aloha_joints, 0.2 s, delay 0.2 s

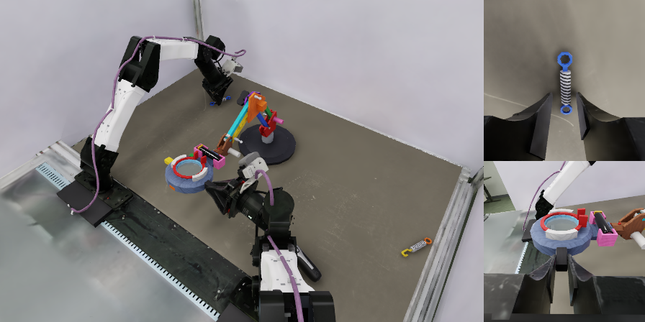R joints 36 45 0 55 -49 16, 104 -60 185, 6 99 12, 99 -4 -14, 16. L joints 3 142 122 -46 10 21, 546 312 19, 39 -15 -91, -35 -94 0, 35. Camera -230 -399 776, 54 42 -73, 60 -80 -1
[0.049, 2.480, 2.124, -0.802, 0.172, 0.371, 0.40, 0.633, 0.777, 0.005, 0.968, -0.864, 0.279, 0.19]

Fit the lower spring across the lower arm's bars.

[0.046, 2.480, 2.122, -0.802, 0.172, 0.370, 0.40, 0.633, 0.777, 0.005, 0.968, -0.864, 0.279, 0.00]
